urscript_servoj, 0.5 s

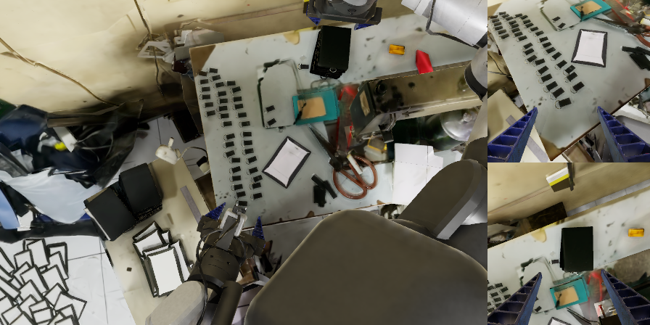R joints -24 -74 14 -87 -65 83 -26, 362 -515 164, 14 -20 -97, -82 -57 0, 83. L joints -46 42 -92 -109 -10 27 33, 247 -71 45, 28 -74 -61, -94 -34 -2, 84. Camera 179 -5 1042, 14 -15 -98, -74 -67 0
servoj([-0.4208, -1.2967, 0.2436, -1.5101, -1.1409, 1.4428, -0.4498]) # right
rq_move(50) # right
servoj([-0.8075, 0.7306, -1.6001, -1.8984, -0.1765, 0.4679, 0.5749]) # left
rq_move(49) # left

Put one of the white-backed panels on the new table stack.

servoj([-0.4752, -1.3186, 0.2341, -1.5397, -1.1628, 1.5078, -0.4249]) # right
rq_move(48) # right
servoj([-0.3745, 1.0657, -1.3572, -2.0759, -0.5449, 0.4400, 0.3781]) # left
rq_move(48) # left
